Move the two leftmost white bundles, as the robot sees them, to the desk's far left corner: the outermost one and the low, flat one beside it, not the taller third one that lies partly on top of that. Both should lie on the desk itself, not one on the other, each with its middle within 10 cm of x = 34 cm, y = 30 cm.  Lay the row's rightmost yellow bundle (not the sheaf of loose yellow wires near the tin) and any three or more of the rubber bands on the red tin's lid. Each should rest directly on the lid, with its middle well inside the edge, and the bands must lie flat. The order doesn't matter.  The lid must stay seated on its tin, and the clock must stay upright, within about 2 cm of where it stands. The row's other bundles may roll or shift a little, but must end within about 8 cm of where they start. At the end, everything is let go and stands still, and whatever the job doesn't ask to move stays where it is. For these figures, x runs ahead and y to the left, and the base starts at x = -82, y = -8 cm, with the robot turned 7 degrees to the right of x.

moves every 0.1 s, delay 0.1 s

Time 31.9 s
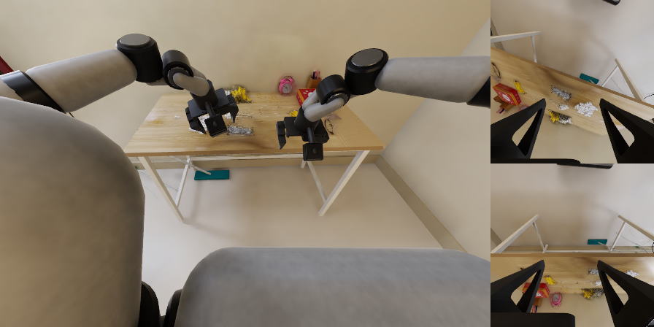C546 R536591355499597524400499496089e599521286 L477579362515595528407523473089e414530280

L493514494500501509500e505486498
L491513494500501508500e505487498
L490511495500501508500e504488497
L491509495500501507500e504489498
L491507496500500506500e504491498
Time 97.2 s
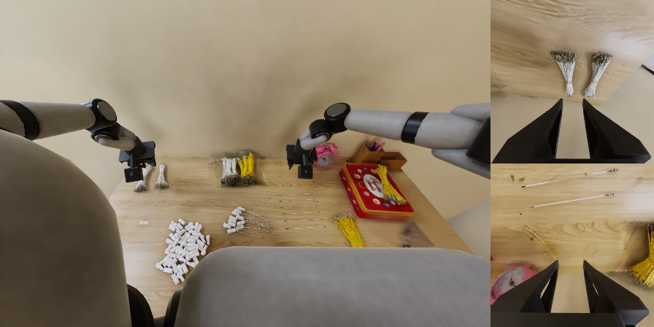C546 R547626365499599512400499507042e594539298 L410617361494597524402500478033e421524281

R486506506
R487506506
R485505504
R489503504
R493503504
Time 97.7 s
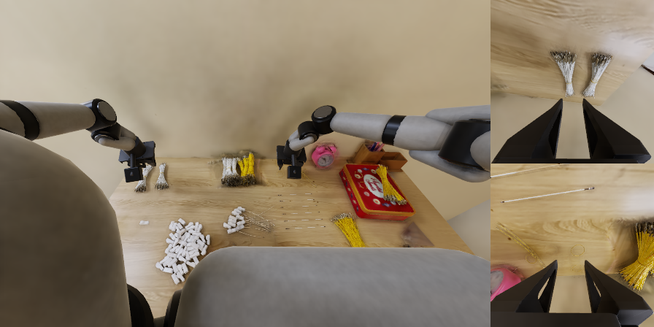C546 R540629368499599512400498507045e590542302 L410617361494597524402500478033e421524281

R494503503
R494502503500499499500
R493502503
R493502503
R496501501
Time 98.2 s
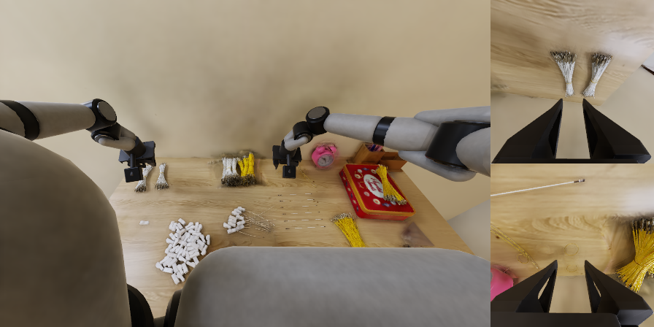C546 R536630369499599512400498507045e587544303 L410617361494597524402500478033e421524281

hold
hold
hold
hold
hold
